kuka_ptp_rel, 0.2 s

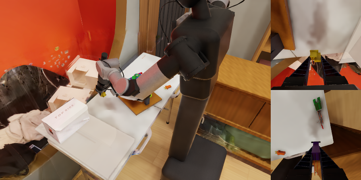R joints -23 -93 53 -115 -76 54 -37, 197 -405 90, -2 -1 -100, -31 -95 2, 22. L joints -44 30 -31 -74 36 75 -115, 491 184 64, 25 -3 -97, 13 99 0, 36. Camera -172 843 942, 38 -62 -68, -85 -53 0

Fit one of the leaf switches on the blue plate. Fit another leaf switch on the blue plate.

R: PTP_REL {A1 -6.19, A2 5.24, A3 -1.60, A4 -5.15, A5 2.96, A6 9.73, A7 11.47}
R: GRIP(0.0)
L: PTP_REL {A1 7.01, A2 4.44, A3 -0.13, A4 -17.14, A5 0.38, A6 6.32, A7 -3.52}
L: GRIP(0.0)
